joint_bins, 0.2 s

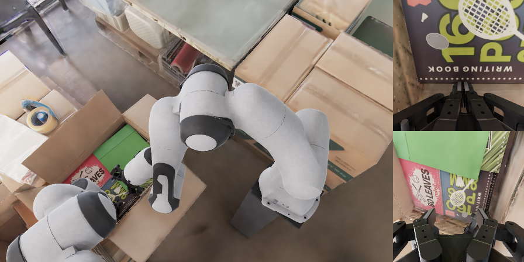R joints 25 46 12 -132 5 207 68, 462 58 364, 36 36 -86, -92 0 -38, 62. L joints -12 53 -4 -122 0 162 -60, 423 162 240, -23 1 -97, 0 -100 -1, 1. Camera 36 121 1557, 27 -32 -91, -77 -63 0

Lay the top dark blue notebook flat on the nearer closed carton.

128 128 128 128 128 128 128 186 128 121 128 124 127 125 128 0
